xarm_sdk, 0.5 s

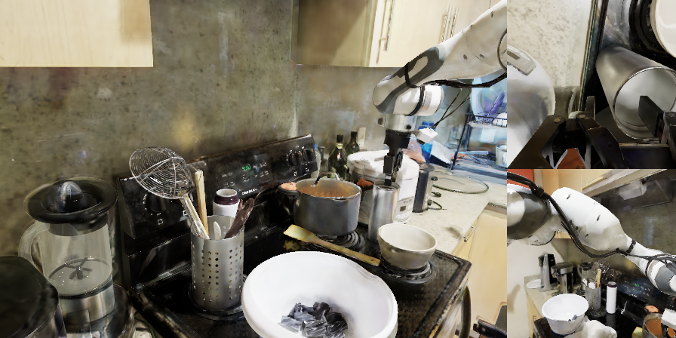R 544 -385 195, -2 2 -100, -12 99 2, 44. Camera 196 681 558, 63 -71 -31, -74 -67 3
arm.set_servo_cartesian([544.4, -384.7, 195.2, 178.6, -0.9, -173.3])
arm.set_gripper_position(471)

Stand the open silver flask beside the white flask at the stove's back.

arm.set_servo_cartesian([544.7, -385.9, 159.4, 179.3, -0.4, -173.3])
arm.set_gripper_position(41)
